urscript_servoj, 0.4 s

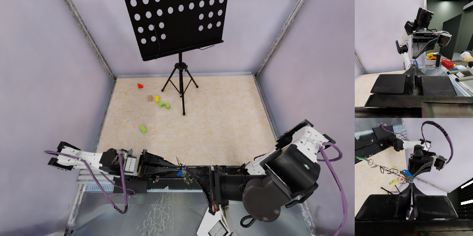R joints 124 69 96 -60 33 -75, -49 -6 417, 5 88 -47, -4 47 88, 2. L joints -99 31 30 28 0 5, -32 36 394, -12 -88 45, -99 10 -6, 2. Camera -111 19 860, 48 3 -87, 0 -100 -4
servoj([2.1597, 1.2076, 1.6690, -1.0554, 0.5755, -1.3123]) # right
rq_move(250) # right
servoj([-1.7277, 0.5371, 0.5182, 0.4825, -0.0046, 0.0804]) # left
rq_move(249) # left

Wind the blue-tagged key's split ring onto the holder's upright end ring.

servoj([2.2057, 1.2472, 1.6497, -1.0661, 0.7742, -1.2933]) # right
rq_move(255) # right
servoj([-1.8634, 0.5442, 0.5075, 0.5126, -0.2567, 0.2046]) # left
rq_move(255) # left
